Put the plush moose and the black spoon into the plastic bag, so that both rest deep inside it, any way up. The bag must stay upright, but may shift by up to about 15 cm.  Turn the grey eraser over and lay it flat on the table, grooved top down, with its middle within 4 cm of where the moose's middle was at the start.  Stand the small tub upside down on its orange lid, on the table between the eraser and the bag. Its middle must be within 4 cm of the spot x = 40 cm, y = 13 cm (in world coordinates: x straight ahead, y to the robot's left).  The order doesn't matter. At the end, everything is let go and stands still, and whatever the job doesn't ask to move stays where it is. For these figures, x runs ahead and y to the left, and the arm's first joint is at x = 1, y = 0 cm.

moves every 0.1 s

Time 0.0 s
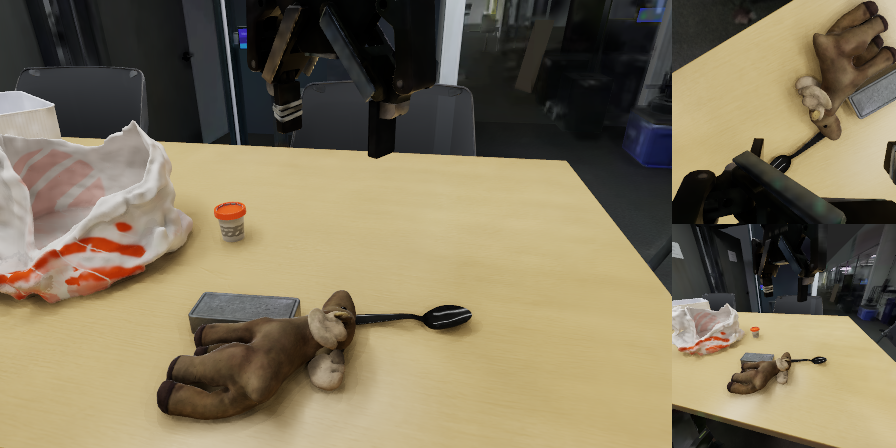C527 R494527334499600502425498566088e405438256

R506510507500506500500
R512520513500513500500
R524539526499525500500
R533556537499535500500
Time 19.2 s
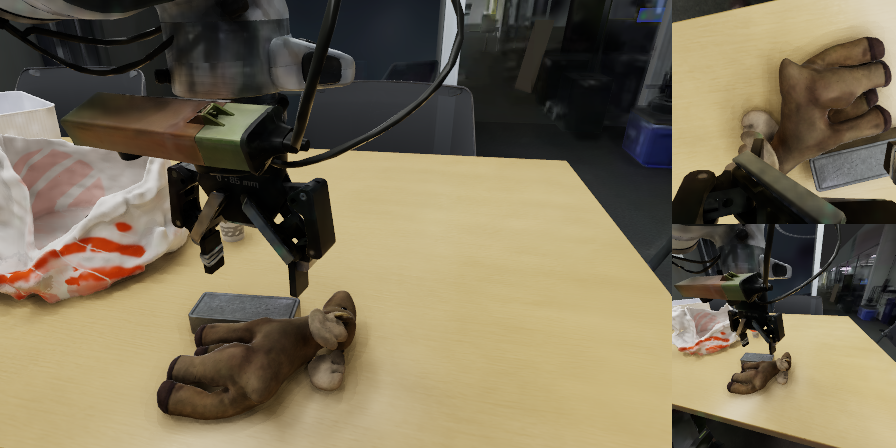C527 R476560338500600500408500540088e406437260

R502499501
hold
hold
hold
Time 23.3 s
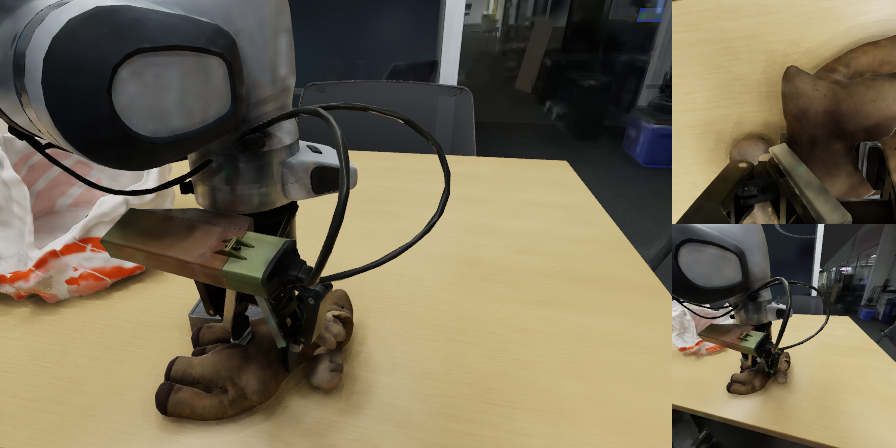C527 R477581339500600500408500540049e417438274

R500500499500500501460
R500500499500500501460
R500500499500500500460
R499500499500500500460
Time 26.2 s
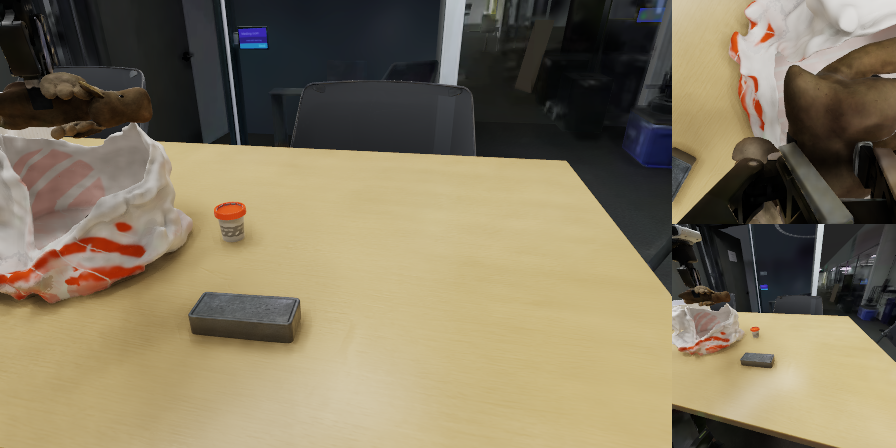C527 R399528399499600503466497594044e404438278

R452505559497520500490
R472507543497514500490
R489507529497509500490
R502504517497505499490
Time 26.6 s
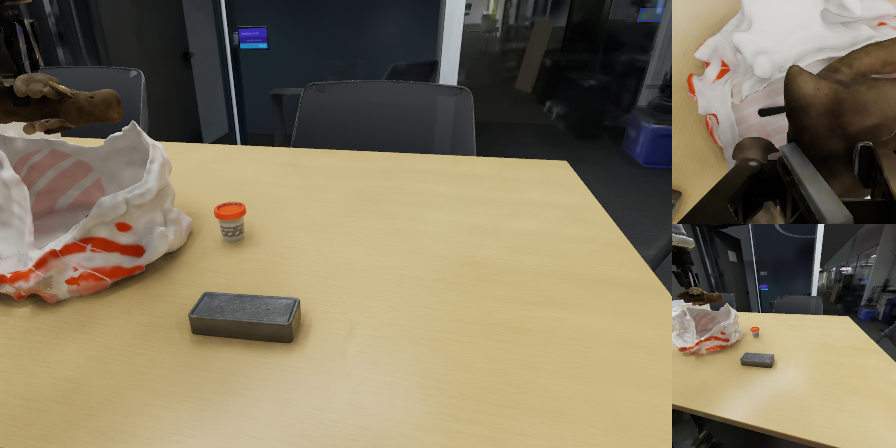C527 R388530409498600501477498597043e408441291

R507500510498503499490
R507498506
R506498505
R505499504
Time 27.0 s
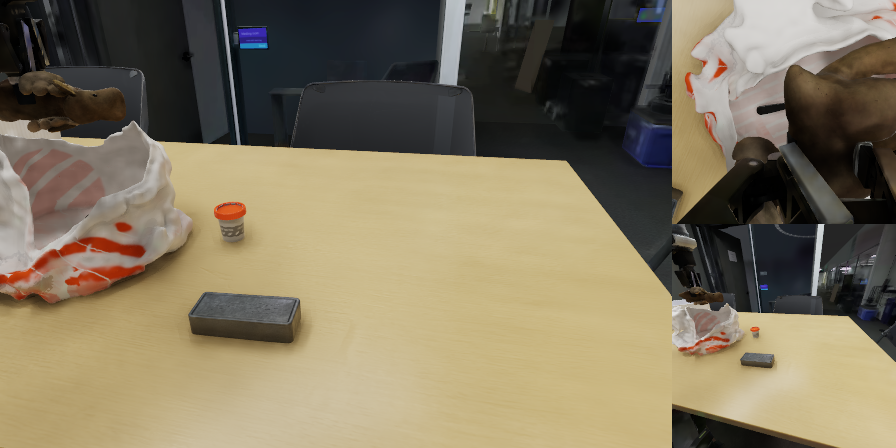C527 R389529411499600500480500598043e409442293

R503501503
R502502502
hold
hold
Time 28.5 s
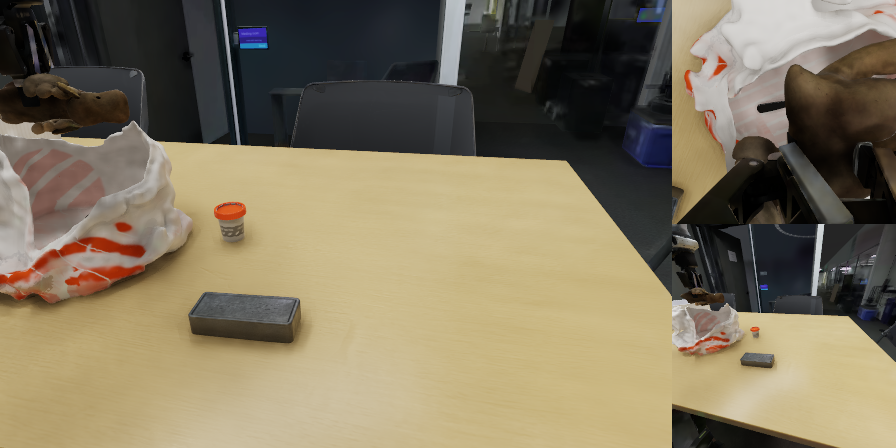C527 R389531411499600499480501598043e410443295

R498556500
R497569502
R496575502
R496574502
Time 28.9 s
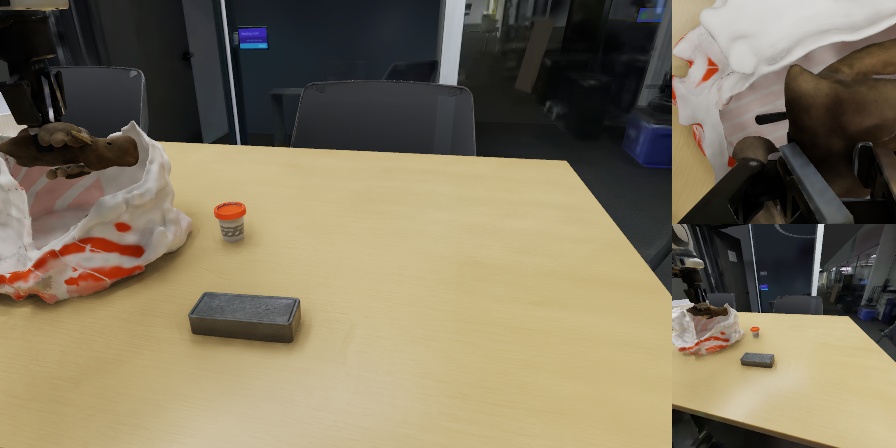C527 R389549411499600498480502598043e412445300

R496571502
R497563502
R497556502
R498545502
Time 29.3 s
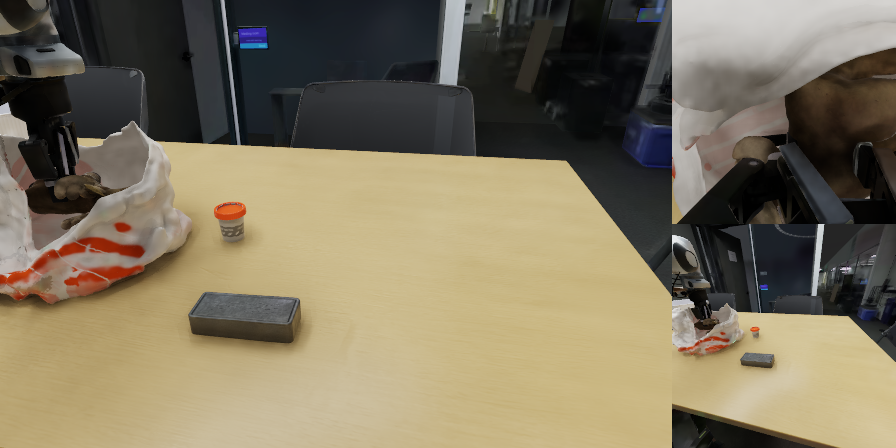C527 R389567410499600497480502598043e415449307

R498537503
R498526503
R498518502
R498511502
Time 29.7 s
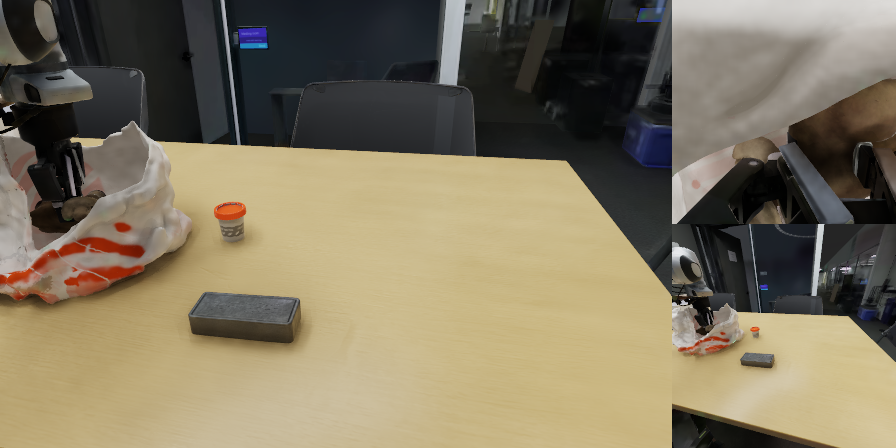C527 R389574411499600497480502598043e416451310

R498507501503500499490
R498506501503500499490
R498506501
R498506500
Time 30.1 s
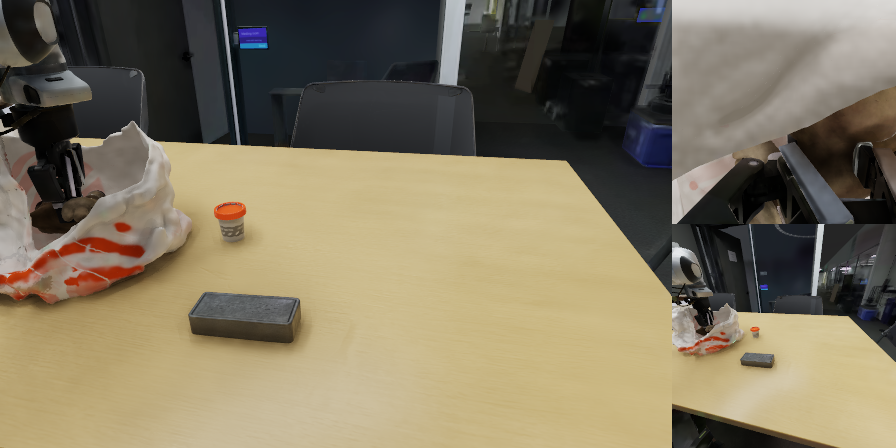C527 R389575411499600498479502598043e416451311

R499506500
R499505499
R500503499
hold
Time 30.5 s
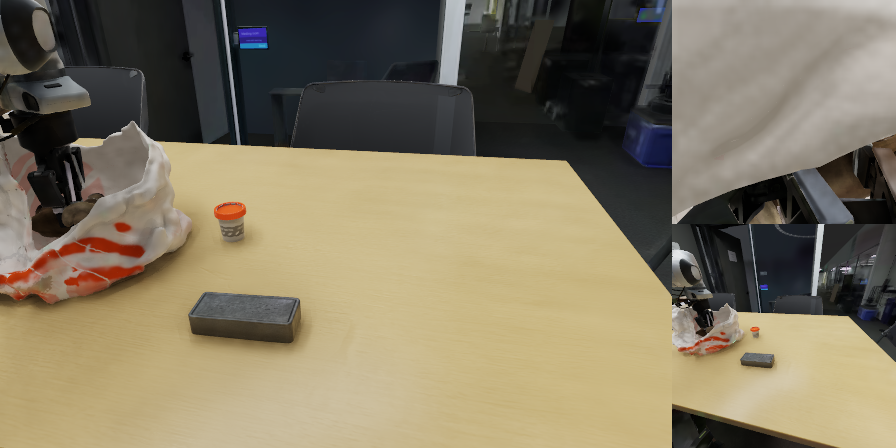C527 R388576411499600500480500598043e415452311

hold
R501498499
R501498499
R501498499
R501498499
R501498499
R500498499
R500498499
hold
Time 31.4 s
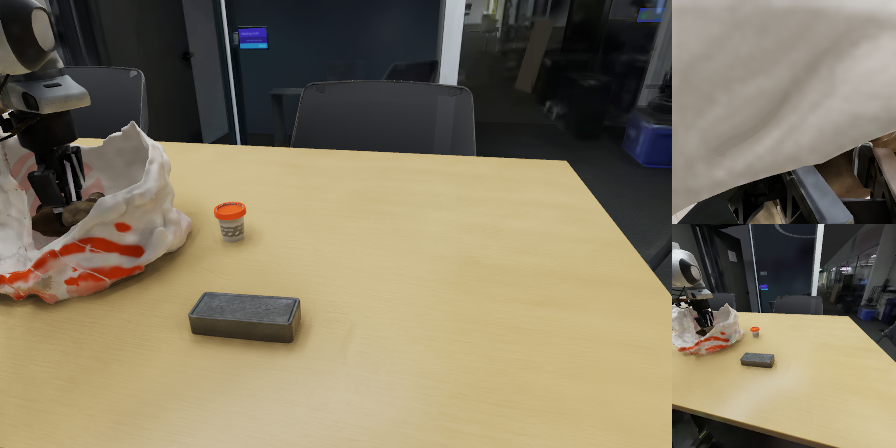C527 R389576411499600500480500598043e415451311

hold
hold
hold
hold
R500500499500500500524
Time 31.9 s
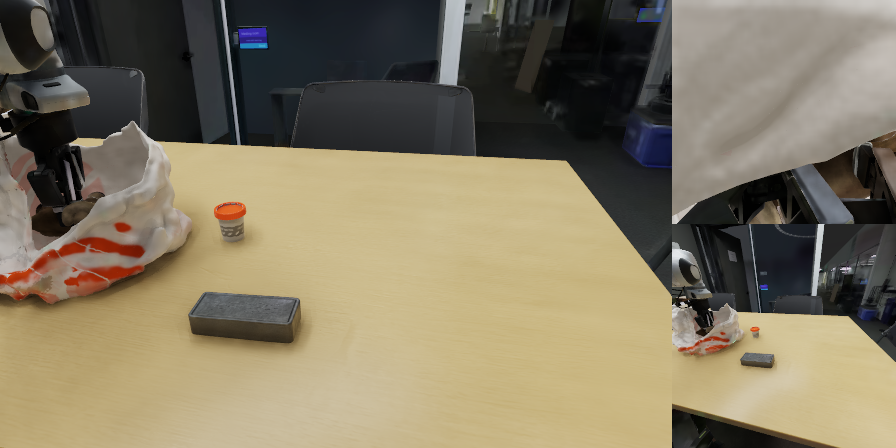C527 R389576411500600500480500598043e415451310

R500500500500500500524
R500500500500500500524
R500500500500500500517
R500500500500500500507
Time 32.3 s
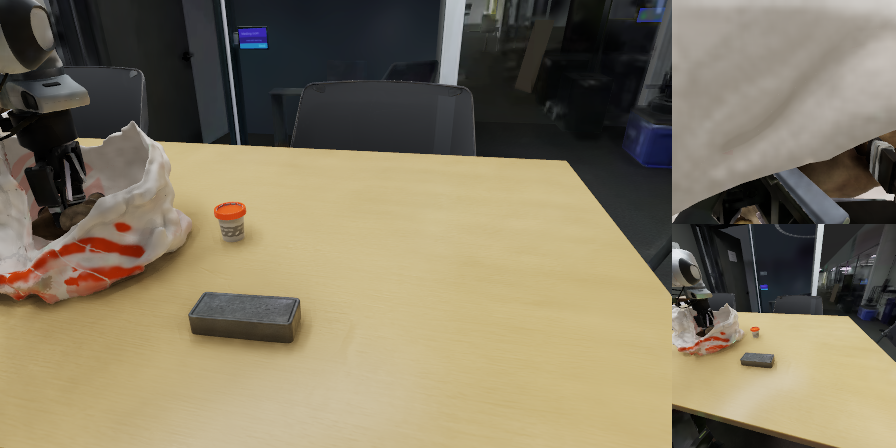C527 R389576411500600500480500598067e415451310

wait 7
R500488500
R500475500
R500449500
R499427498
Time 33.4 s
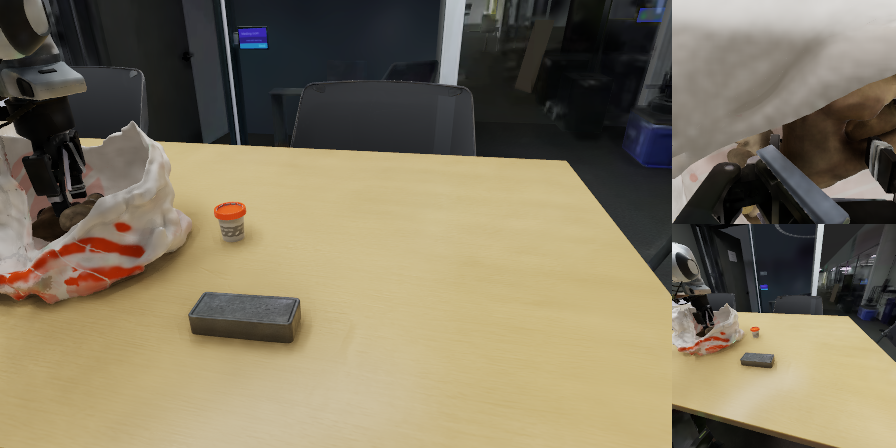C527 R389572412501600502480499598066e414450308

R500416496498500503500
R504413493498499504500
R518431485498499509507
R531449478498500513507
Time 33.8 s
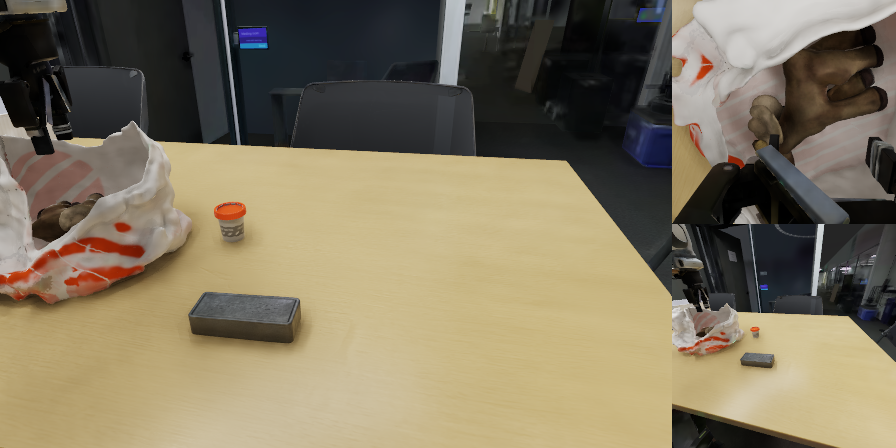C527 R392545410499600502484498599071e410443295

R549474469498501518515
R562491462498502521509
R569504456499503523514
R570509454500504523505
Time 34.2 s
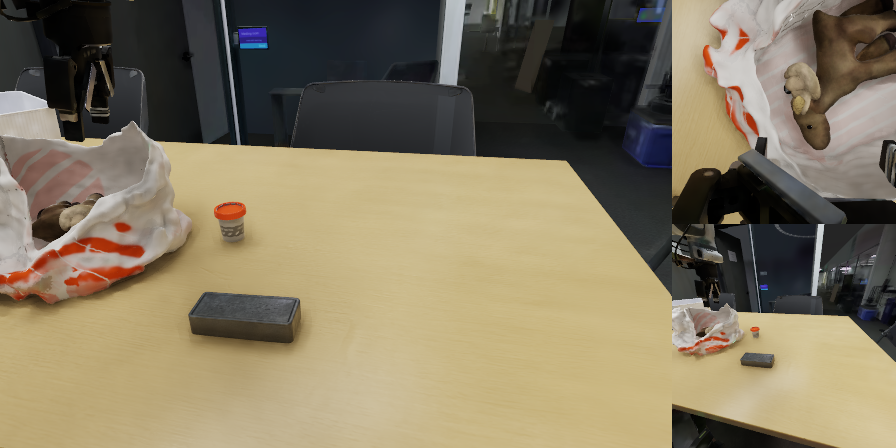C527 R412541400481598500490498599086e411440286

R566517454501504523505
R561522456501503523500
R558527459502503523500
R557530462502503523500
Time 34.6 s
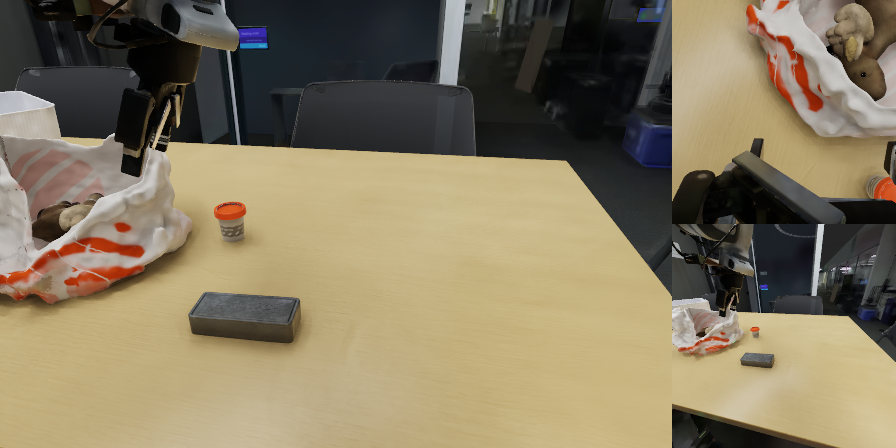C527 R435548385462592501498498600089e416440283

R558532466502503524500
R559534469503503524500
R561536472503504525500
R564535476503504525500
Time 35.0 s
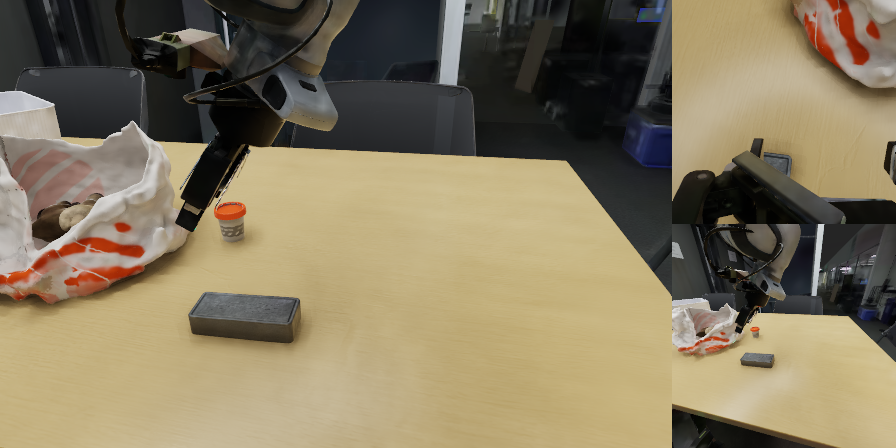C527 R454558371444583503505499600089e427443287

R566534478504504525500
R569534480504504525500
R568534482505504524500
R568534483505504523500
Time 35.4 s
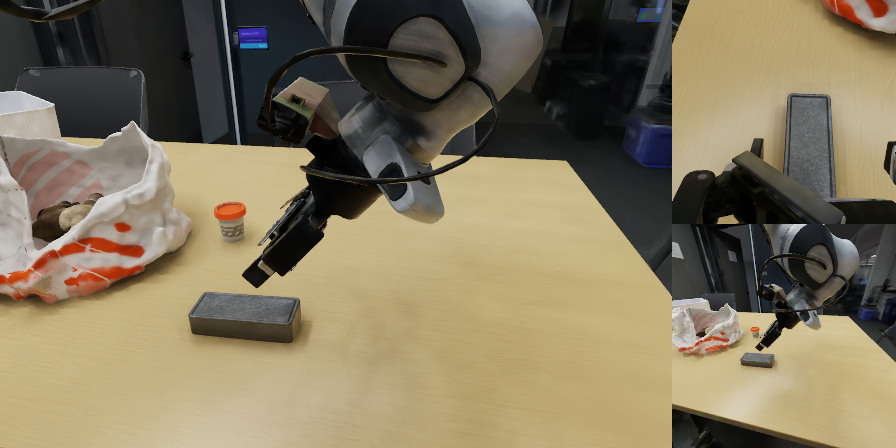C527 R473567359429570507511502599089e444452292

R555528491505503519500
R544522498505502516500
R527513507505501511500
R515506512505499507500
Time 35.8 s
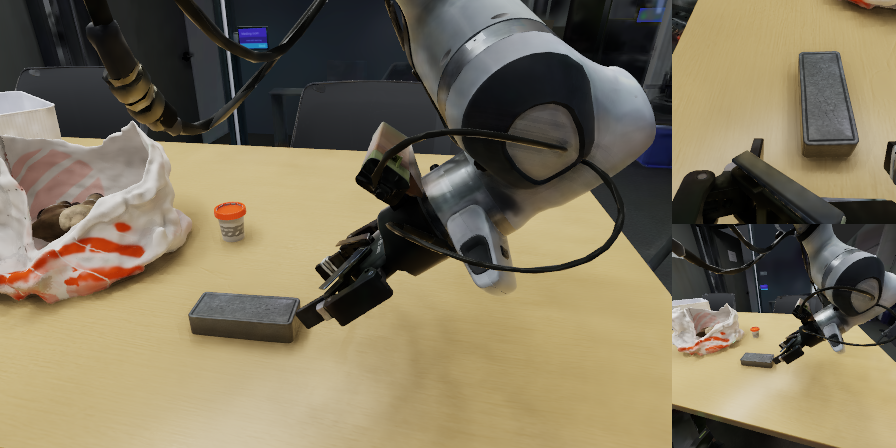C527 R485574354421560510515504599089e458462295

R508501513505499504500
R505499512505499503500
R503498510505499503500
R503499510505499503500
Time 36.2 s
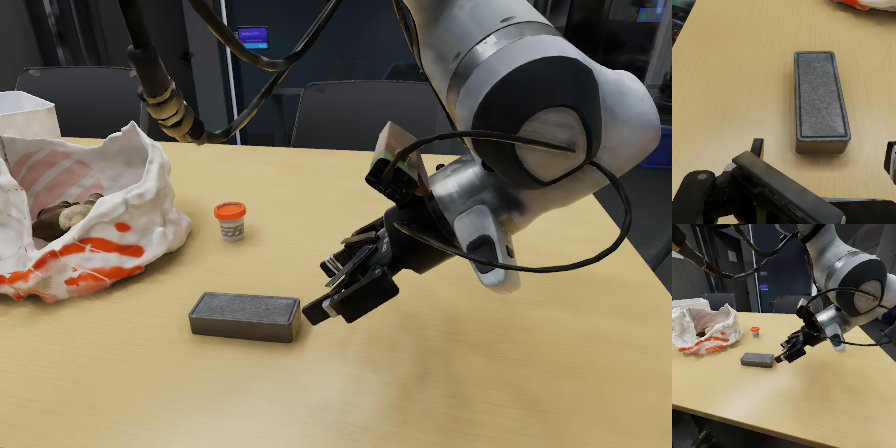C527 R486574356420559510515503599089e459464296

R503501508504499503500
R502503505503499502500
R501504503
R501502501
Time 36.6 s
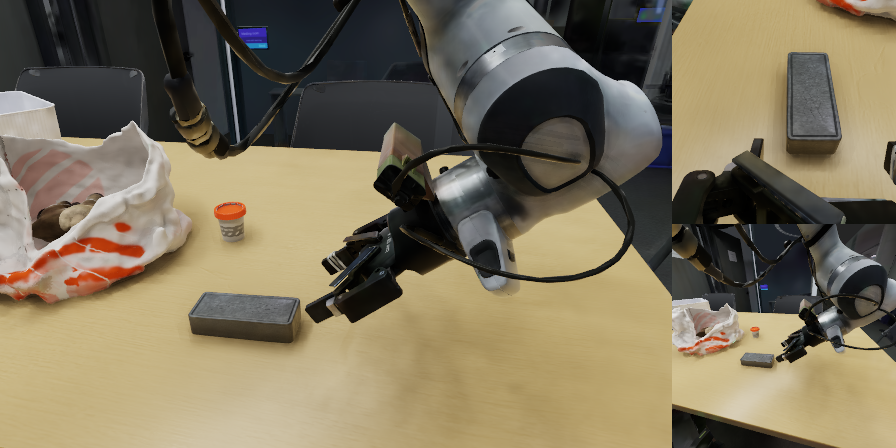C527 R487575358419557511514500599089e461466297

hold
R500498499
R500497499
R500498499
